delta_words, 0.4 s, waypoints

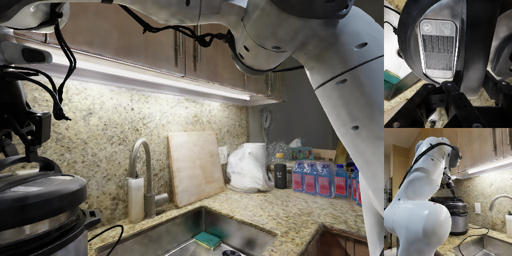R -334 42 368, 0 93 37, -100 1 -3, 28. Camera 375, 0 -2 100, 100 2 0

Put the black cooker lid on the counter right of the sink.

R right 159 down 1 away 66 cw 3 tipleft 1 close 28
